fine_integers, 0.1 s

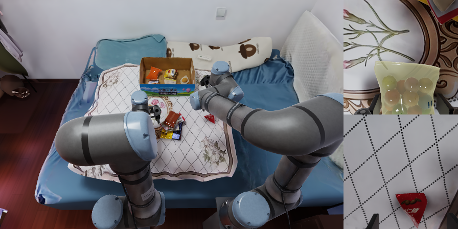R 543 -201 81, 1 -1 -100, 31 -95 1, 88. L 476 186 9, 12 8 -99, -98 -16 -13, 76. Camera -102 20 988, 56 0 -83, -2 -100 -1
54333,-20125,8062,30925,4950,139,8757,47559,18558,891,-22937,19427,-566,7608

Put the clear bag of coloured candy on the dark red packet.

54320,-20128,8043,30922,4961,145,8750,47443,18541,1175,-22939,19428,-567,7621
